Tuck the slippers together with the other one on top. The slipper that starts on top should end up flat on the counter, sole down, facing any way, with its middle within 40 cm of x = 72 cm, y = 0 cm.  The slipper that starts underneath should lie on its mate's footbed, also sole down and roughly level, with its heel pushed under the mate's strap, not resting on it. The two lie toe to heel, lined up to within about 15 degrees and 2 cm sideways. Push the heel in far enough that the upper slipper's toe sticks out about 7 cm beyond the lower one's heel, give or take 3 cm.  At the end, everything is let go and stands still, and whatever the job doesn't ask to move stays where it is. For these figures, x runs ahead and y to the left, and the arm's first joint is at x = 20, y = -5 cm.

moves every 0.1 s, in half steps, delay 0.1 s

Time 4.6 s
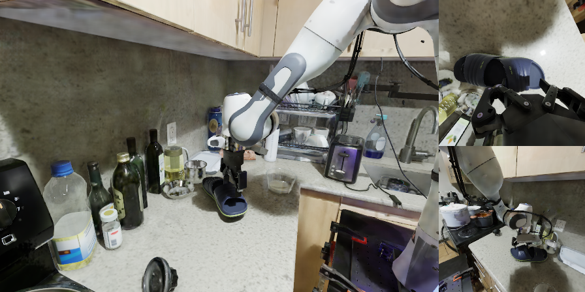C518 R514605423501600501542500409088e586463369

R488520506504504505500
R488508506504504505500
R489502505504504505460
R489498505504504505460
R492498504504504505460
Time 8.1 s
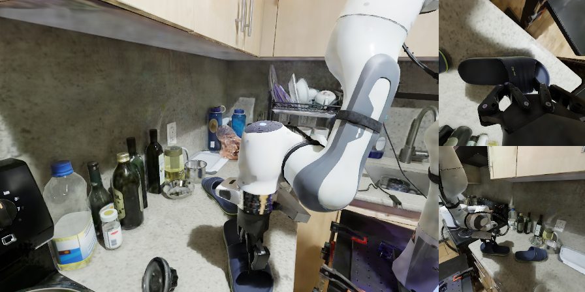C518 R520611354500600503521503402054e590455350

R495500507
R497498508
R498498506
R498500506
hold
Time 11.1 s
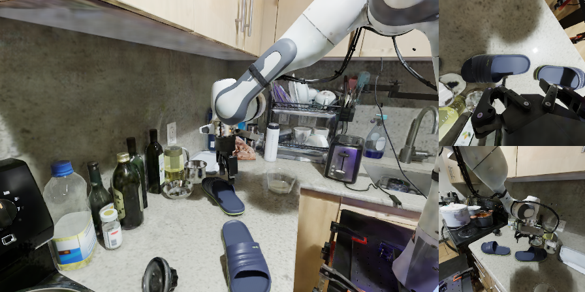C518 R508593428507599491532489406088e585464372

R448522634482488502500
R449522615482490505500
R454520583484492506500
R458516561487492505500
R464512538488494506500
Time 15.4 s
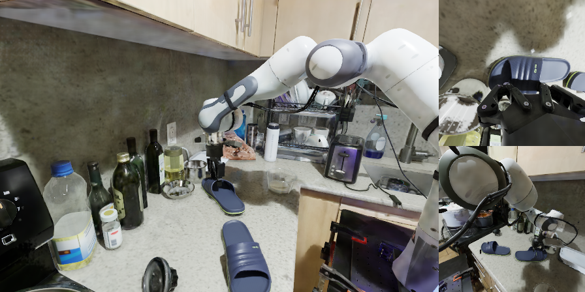C518 R500611454508598481538479410058e572492393

R502498497
hold
hold
R502498504
R502498504
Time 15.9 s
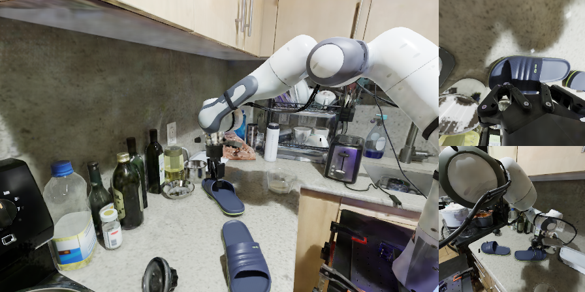C518 R500611453508598481537479410058e572491392

R502498504
R502498504
R502498504
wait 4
R501488498
R505480496
R515454486
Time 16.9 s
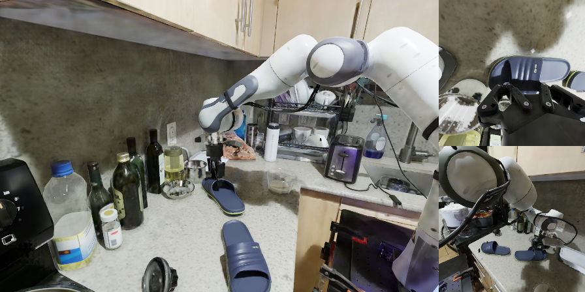C518 R500610453508598481537480409058e573489391

R524432476500500500490
R533428445500508500490
R540432418501516498490
R543456386503526500490
R541478365506532502490
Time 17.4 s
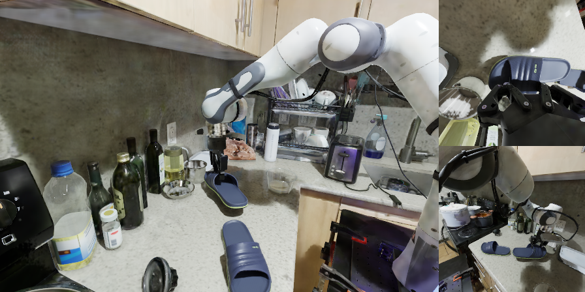C518 R503601448507598482534480408058e577481387

R539496354507534505490
R540504352507534505490
R537508367507528505490
R531508383507522505490
R524506407505516506490
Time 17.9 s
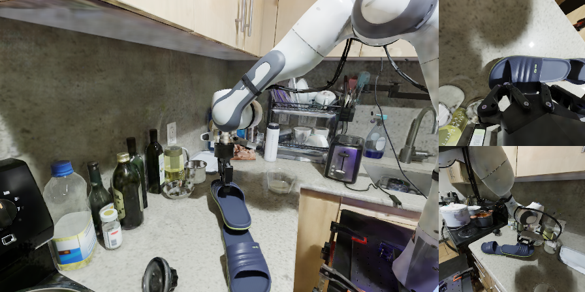C518 R509601422504599486516485402058e583467374

R516506425504510505490
R510504448504506505490
R504502463502504504490
R498498479501504506490
R494496491
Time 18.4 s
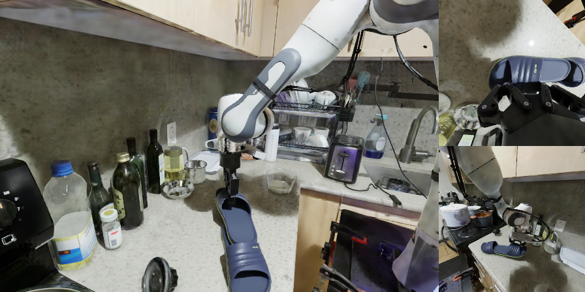C518 R513603411503599488514487402058e586462369

R491496496
R488494499
R488496499
R488496499
R491496499
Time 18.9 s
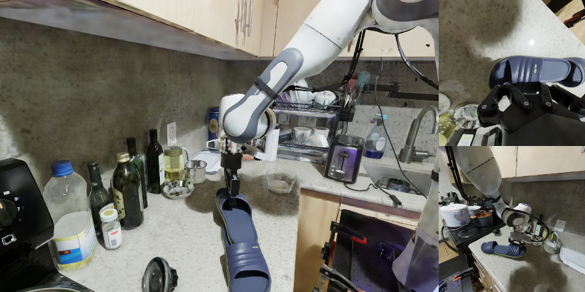C518 R512603411502599488513488402058e586462368

R494498498
hold
hold
hold
hold
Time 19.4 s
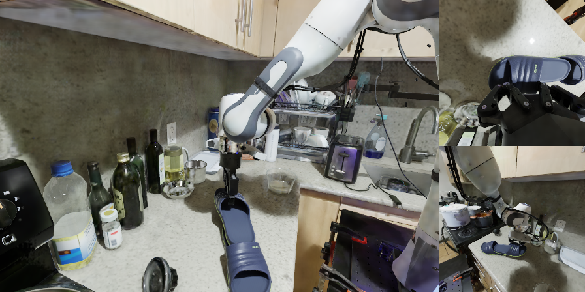C518 R511603410501599488512488402058e586462368

hold
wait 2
R505500496501504498490
R511500495501508498490
R514502483501508498490
R513504470500506500490
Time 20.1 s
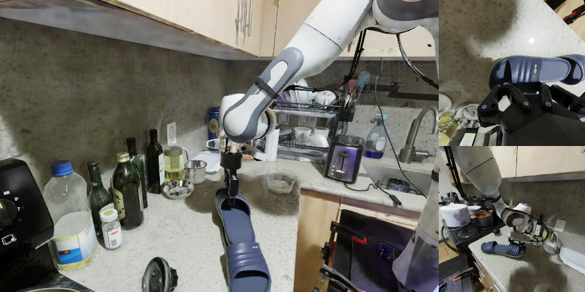C518 R512603410501599488509488401058e587462368

R510506458
R504506449
R502504445
R499504443
R500502444498500499490
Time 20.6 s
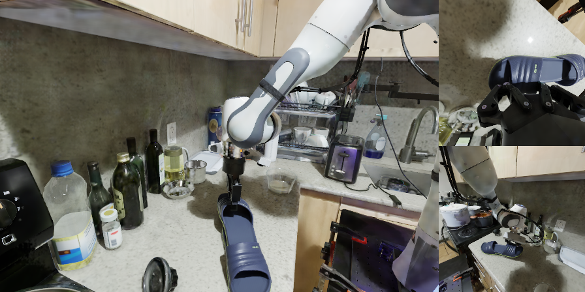C518 R513605402501599487508487401058e588460366

R502502445
R504500456
R502500465498502499490
R502498480
R501498488
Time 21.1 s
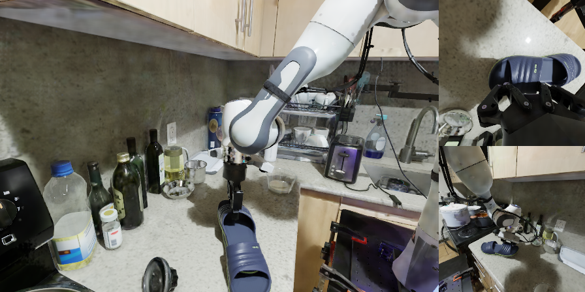C518 R514605394501599486508486401058e588459364

R499498494
R498498496
R498498496
R498498496
hold
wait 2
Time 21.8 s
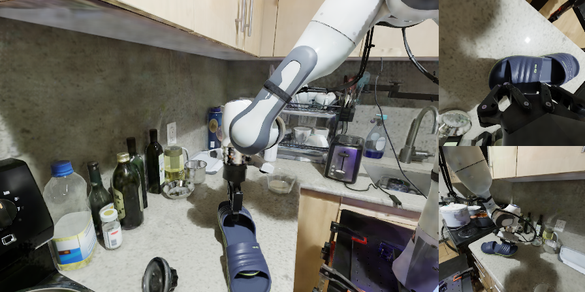C518 R514605393501599486508485401058e588459363

hold
hold
hold
hold
hold
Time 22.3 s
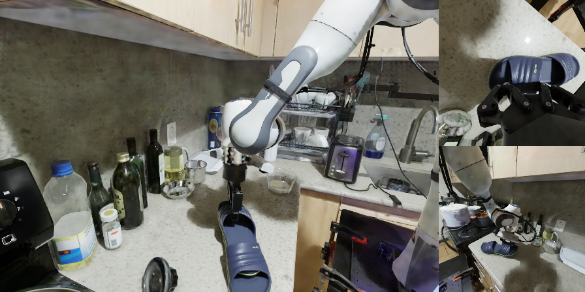C518 R514605393501599486507486401057e588459363

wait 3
R500502500500498500531
R501502498500498500531
R500494500500500500531
R500486503500500500522
R501460506500500500513
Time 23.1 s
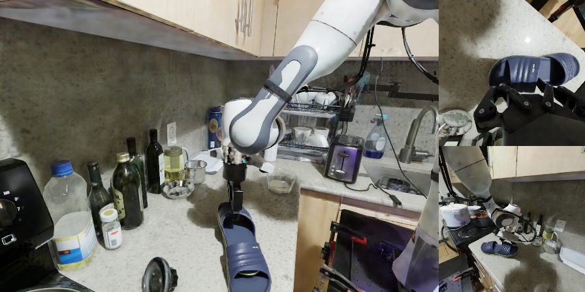C518 R513605393501599486507486401084e589458363

R503438510498500499505
R511404508
R517380507
R523378502
R531386497
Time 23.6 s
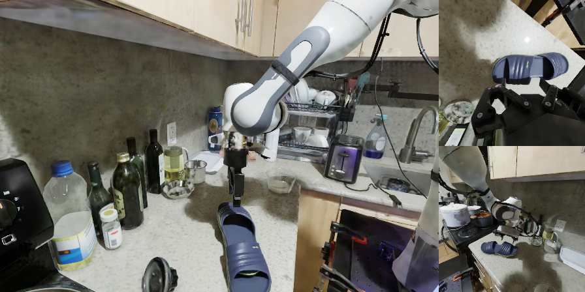C518 R514589394500599485507485401088e597454359

R535414495
R537438496
R533464499
R528478502
R521490505
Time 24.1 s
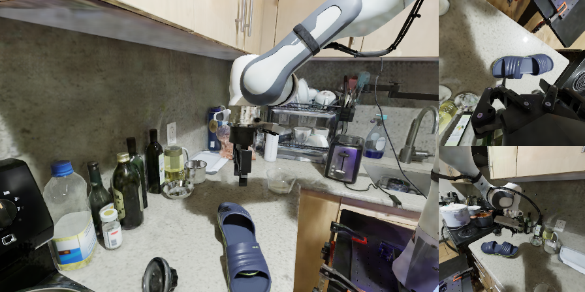C518 R517575392499599484507484401088e607450353

R516498509503498495500
R515502510503498495500
R512504511503498495500
R512504511503498495500
R511504512503498495500
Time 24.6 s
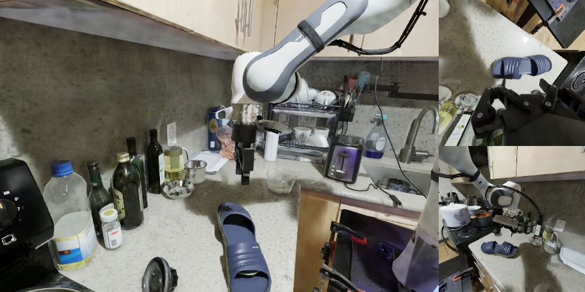C518 R518575391499599485508485401088e609449352

R509502511
R507502507
R502502504
hold
hold
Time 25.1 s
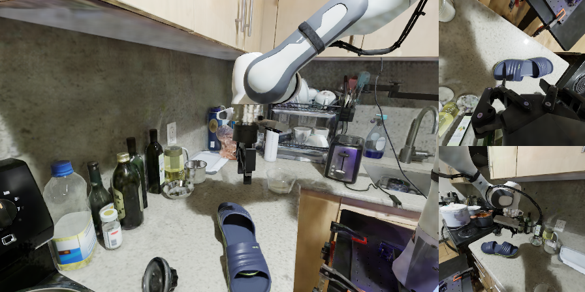C518 R520575393501599486508486401088e609449352

R497500498
hold
hold
hold
hold
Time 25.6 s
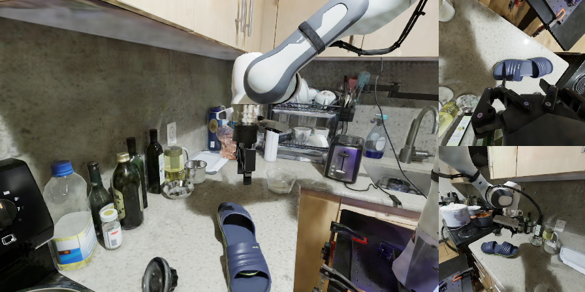C518 R519575392501599486508486401088e609449352

hold
hold
hold
hold
hold
